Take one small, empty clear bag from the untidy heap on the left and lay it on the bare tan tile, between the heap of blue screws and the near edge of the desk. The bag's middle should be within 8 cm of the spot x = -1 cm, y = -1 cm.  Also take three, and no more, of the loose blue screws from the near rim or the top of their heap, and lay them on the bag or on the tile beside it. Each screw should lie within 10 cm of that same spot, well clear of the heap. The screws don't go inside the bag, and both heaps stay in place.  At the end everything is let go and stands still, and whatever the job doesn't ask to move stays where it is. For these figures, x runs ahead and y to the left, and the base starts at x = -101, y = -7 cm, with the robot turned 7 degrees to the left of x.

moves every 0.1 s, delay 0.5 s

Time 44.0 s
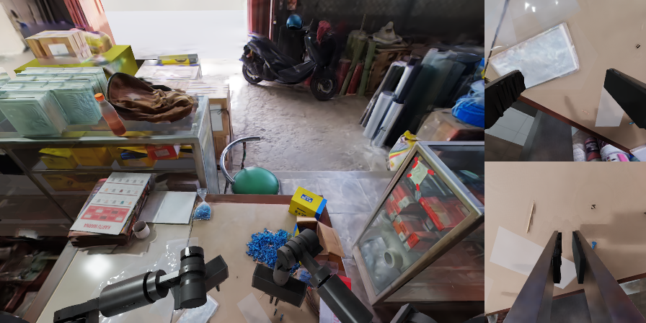C543 R526734319497599491592500461011e585665270 L467717315500600500583500555080e396665287 E500543

R499505522498498501500
R500502510
R500500503
hold
hold
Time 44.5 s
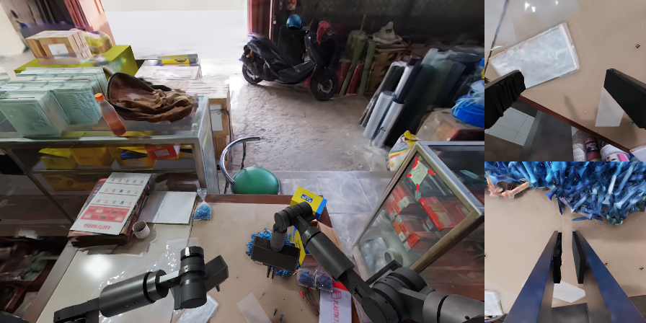C543 R525737341493598481595500469011e582657292 L467717315500600500583500555080e396665287 E500543

hold
R500502500
R501504500
R501504500
R500503500
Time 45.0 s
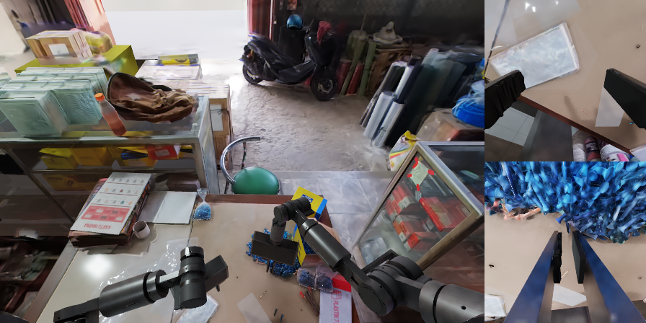C543 R526738344493598480595500470011e581655297 L467717315500600500583500555080e396665287 E500543

R500503500
R500503500
R500502500
R500502500
R500502500
hold
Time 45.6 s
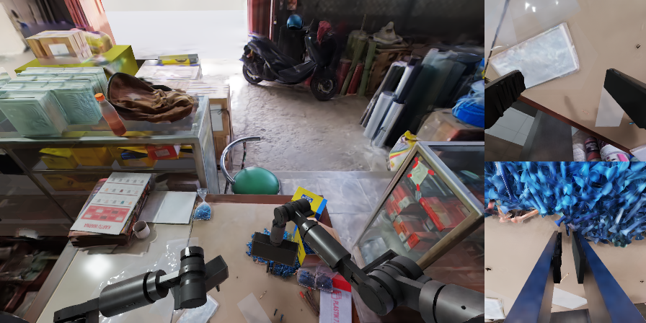C543 R526740344493598480595501470011e581655297 L467717315500600500583500555080e396665287 E500543

R500501500
hold
hold
hold
hold
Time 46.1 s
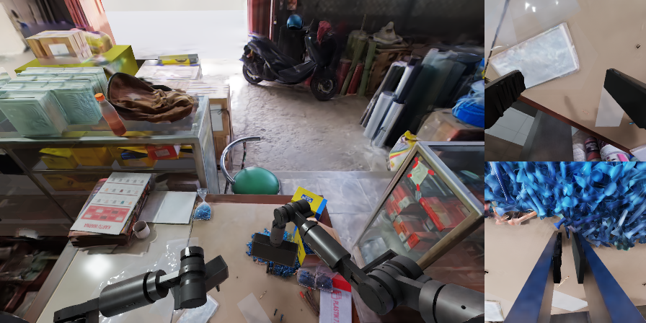C543 R526741344493598480595501470011e581654297 L467717315500600500583500555080e396665287 E500543

hold
R500501501
hold
R500500500500500500489
R500501500500500500489
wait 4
